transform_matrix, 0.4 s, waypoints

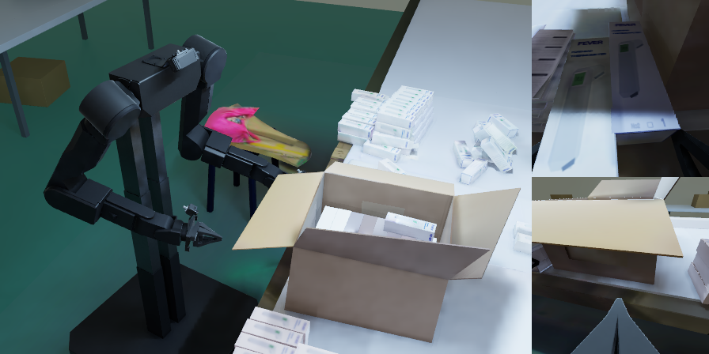R 350 -74 163, 90 42 -14, 42 -91 -1, 0. L 449 348 55, 87 12 -48, 14 -99 0, 99. Base. Camera 1146 -1090 1266, -43 70 -56, 85 53 0
right matrix: 0.132 0.425 0.896 0.350 0.055 -0.905 0.421 -0.074 0.990 -0.006 -0.143 0.163; gripper: 0.000
left matrix: 0.474 0.138 0.870 0.449 0.064 -0.990 0.122 0.348 0.878 -0.002 -0.478 0.055; gripper: 0.099
base: 0.000 0.000 0.000

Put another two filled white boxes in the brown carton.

right matrix: 0.132 0.425 0.896 0.350 0.056 -0.905 0.421 -0.074 0.990 -0.005 -0.144 0.163
left matrix: 0.448 0.226 0.865 0.464 0.101 -0.974 0.202 0.355 0.888 -0.003 -0.459 0.063; gripper: 0.045
base: 0.000 0.000 -0.001
